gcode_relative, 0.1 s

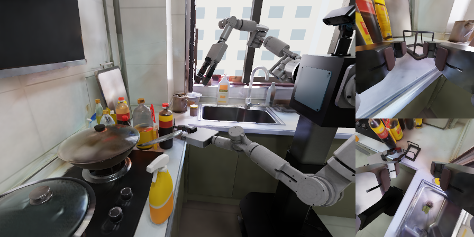R 583 -362 526, 44 25 -86, 36 -93 -9, 101. L 737 -149 257, 77 -63 -13, -63 -78 0, 59. Camera 636 881 767, 8 -92 -38, -100 -9 0

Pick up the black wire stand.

T2 G91 G1 X3.3 Y-4.4 Z-1.6 A0.0 B0.0 C0.0 S48.5
